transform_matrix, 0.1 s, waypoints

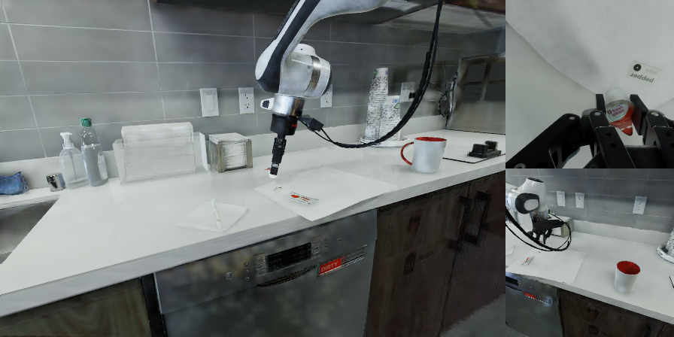R 667 83 55, 10 19 -98, -89 46 0, 29. Camera 9 390 270, 90 -32 -28, -35 -94 -4
matrix: -0.453 -0.886 0.100 0.667 -0.867 0.463 0.185 0.083 -0.210 -0.003 -0.978 0.055; gripper: 0.029

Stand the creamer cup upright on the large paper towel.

matrix: -0.444 -0.890 0.107 0.653 -0.865 0.456 0.209 0.040 -0.235 0.000 -0.972 0.059; gripper: 0.030
